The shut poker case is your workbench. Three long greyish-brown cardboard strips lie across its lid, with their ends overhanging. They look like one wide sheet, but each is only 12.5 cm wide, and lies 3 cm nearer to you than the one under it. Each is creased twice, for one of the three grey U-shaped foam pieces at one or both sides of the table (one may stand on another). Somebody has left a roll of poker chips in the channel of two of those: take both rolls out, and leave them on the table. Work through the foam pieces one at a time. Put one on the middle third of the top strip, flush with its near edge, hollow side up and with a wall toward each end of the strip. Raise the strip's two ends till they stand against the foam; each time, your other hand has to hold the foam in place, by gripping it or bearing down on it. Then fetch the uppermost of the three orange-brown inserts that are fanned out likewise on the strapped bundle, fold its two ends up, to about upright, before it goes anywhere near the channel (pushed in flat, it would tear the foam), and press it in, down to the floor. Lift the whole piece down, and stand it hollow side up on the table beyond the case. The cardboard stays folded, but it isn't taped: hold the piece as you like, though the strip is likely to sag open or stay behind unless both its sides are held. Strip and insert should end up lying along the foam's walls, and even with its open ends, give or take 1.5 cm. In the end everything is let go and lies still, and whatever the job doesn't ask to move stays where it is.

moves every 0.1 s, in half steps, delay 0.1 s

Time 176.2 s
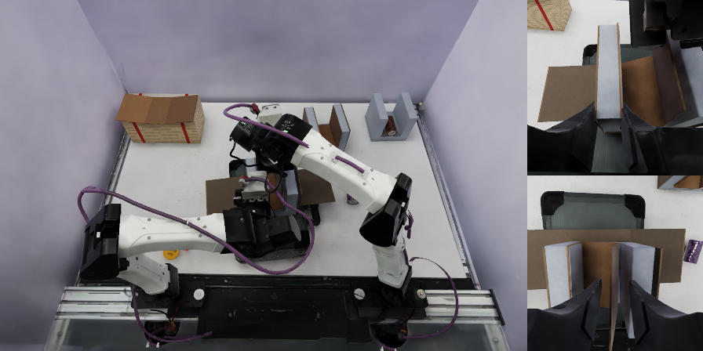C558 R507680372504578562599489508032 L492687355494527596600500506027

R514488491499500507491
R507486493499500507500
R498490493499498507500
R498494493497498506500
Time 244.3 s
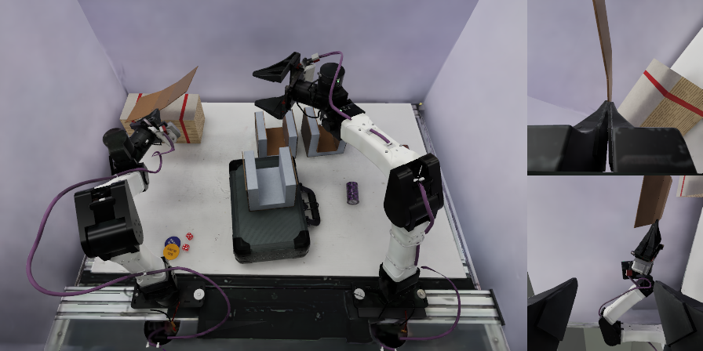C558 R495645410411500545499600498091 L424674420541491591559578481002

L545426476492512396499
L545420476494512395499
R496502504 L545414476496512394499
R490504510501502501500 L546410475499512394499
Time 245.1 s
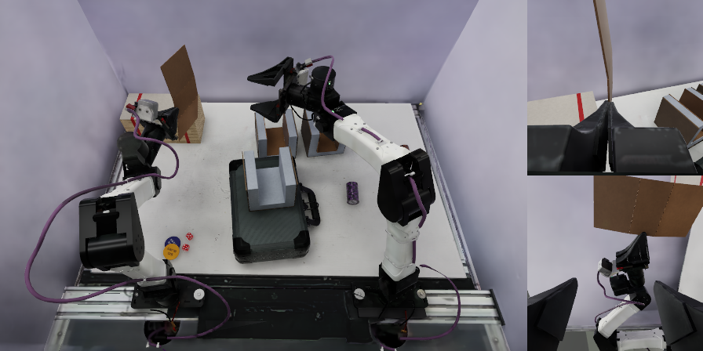C558 R487655414410505543502600493091 L439667416530477593593485466002

R395496530513504507500 L544412471500512401499
R402482531516502509500 L552418469502514411499
R438474524514504508500 L536436476505510439499
R469468518513504507500 L517448483507506463499
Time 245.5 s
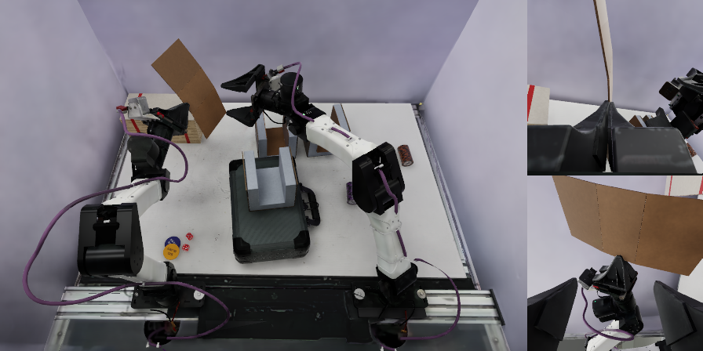C558 R470661417409504541502600495091 L448660413524472593575445464002

R495462509510506507500 L497458489512500481499
R503450508513506507500 L490460490514498491499
R502450507511506505500 L493460490517498497499
R503450506511506505500 L494460489517498500499
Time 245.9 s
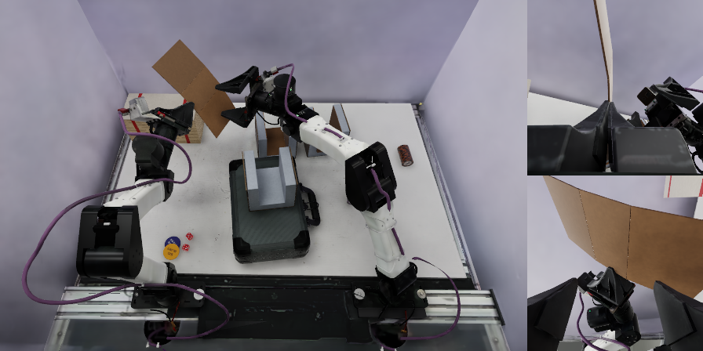C558 R469662418409504542502600495091 L449660413523472593570438465002

R503456506510504507500 L494460489517498502499
R501476501506502503500 L497462489517500502499
R501488499 L497468492514500502499
R501490499 L497478494510500501499
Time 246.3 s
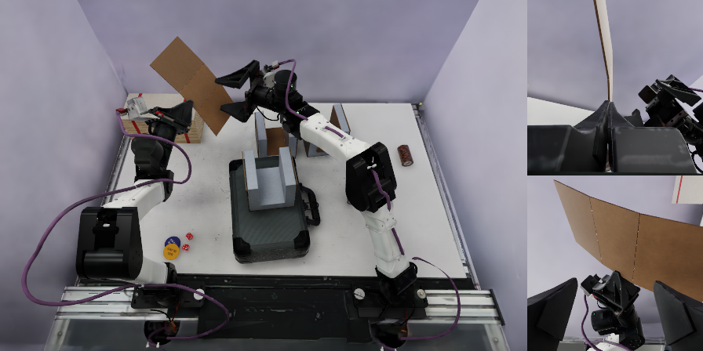C558 R469657419410501544500600498091 L449656412522467592570440462002

R501492499 L499490499
R501492499
R501494499
R500494497
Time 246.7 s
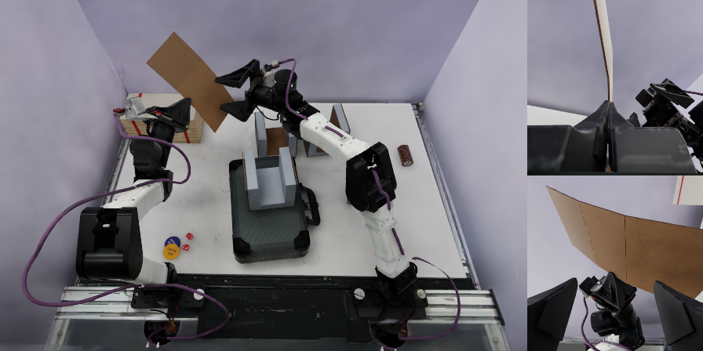C558 R469657419410500544500600499091 L448655412522465591570441460002

hold
R500496497
hold
L523502497499506501499
L546502492499512501499
L569502485499518501499
L583504482499522501499
L587504481499522501499
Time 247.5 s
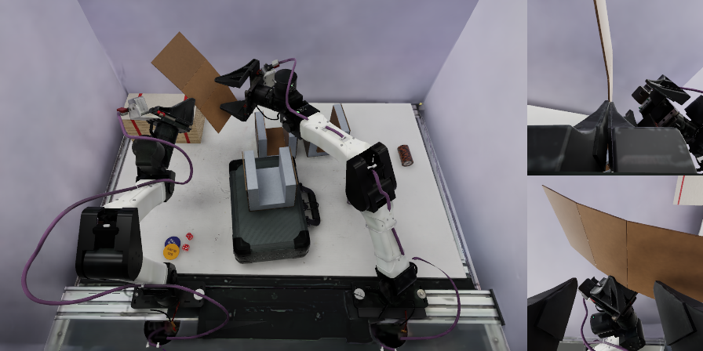C558 R469657419410500544500600499091 L454655411527465590568441456002

L583504479499522501499
L562504484499516501499
L539502490499510501499
L520502497
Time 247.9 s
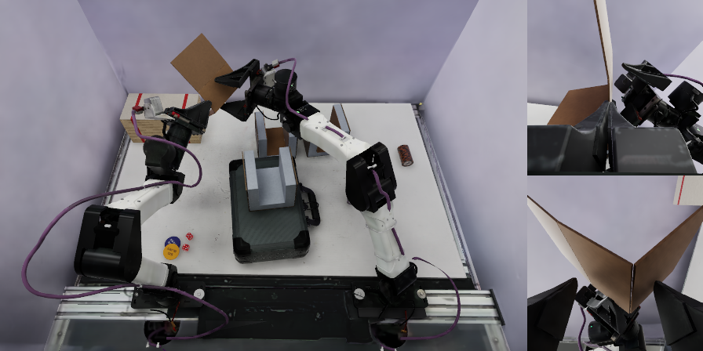C558 R469657419410500544500600499091 L463655408534465587564441451002

L514502497
L514502497
L514502497
L513502498
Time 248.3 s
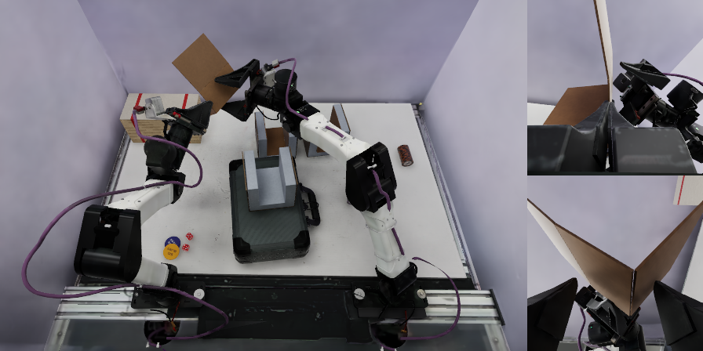C558 R469657419410500544500600499091 L464655408534465587564441451002

L510502498
L506502500
hold
hold
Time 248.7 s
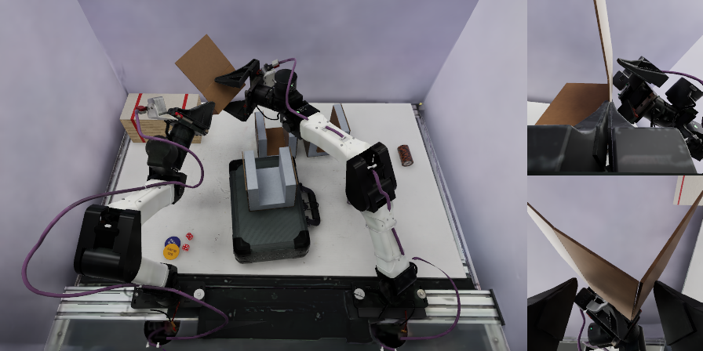C558 R469657419410500544500600499091 L465655408535466587564441451002

hold
hold
L492502506511488527499
L483506509523476552499
R501494499 L475506512532468574499
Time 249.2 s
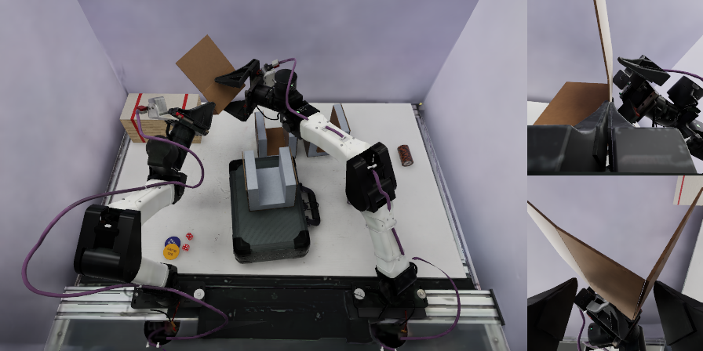C558 R469657419410500544500600499091 L464656409535466587569447451002

R500490500 L471502514538462585499
R500478500 L465500514541460591499
R500468500 L464496512542458595499
R500476500 L462492511542456595499
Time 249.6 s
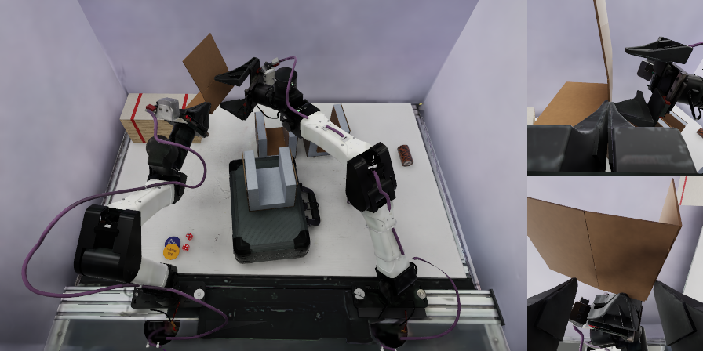C558 R469654419410500544500600499091 L462656410537466587590488457002

R500482500 L464494512541454597499
L476490508542458598499
R499512501 L486486503542460598499
R499510501 L503486497541468588499
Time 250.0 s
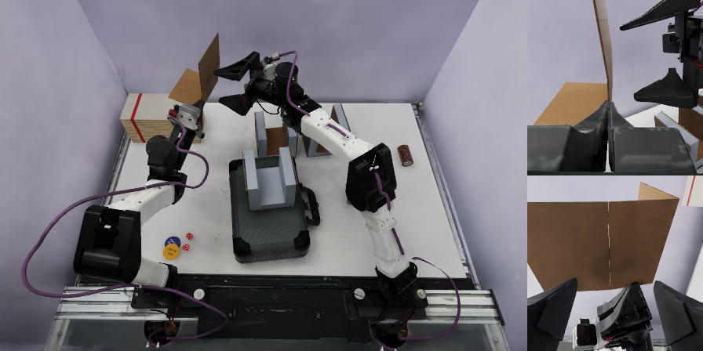C558 R469651419410499544499600500091 L459656411537466586590536476002

R499508501 L515486493536476575499
R499506501 L527488489527486550499
R499506501 L535492486518498531499
R499504501 L541496486510504515499
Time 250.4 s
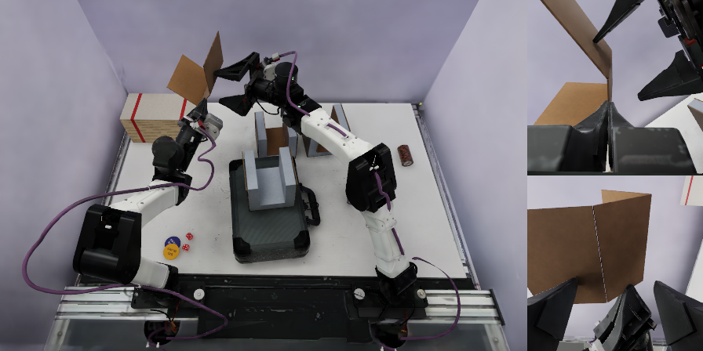C558 R469651419410500544499600499091 L464654409542466584576564488001

R499506501 L541496486506508508499
L527498489503506503499
L513498495
hold
